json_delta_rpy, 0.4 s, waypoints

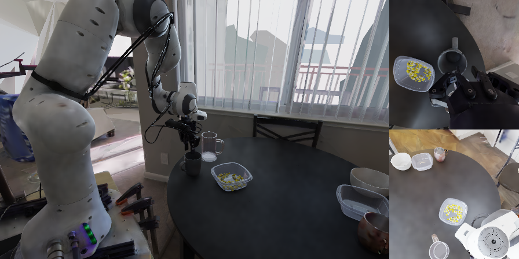R 521 249 119, 3 0 -100, -15 99 -1, 42. Camera 21 -518 611, 53 76 -38, 82 -57 1

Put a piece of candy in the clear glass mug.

{"arm": {"position": {"x": 96.4, "y": -129.4, "z": 13.0}, "rotation": {"roll": 0.2, "pitch": 1.6, "yaw": -5.8}}}
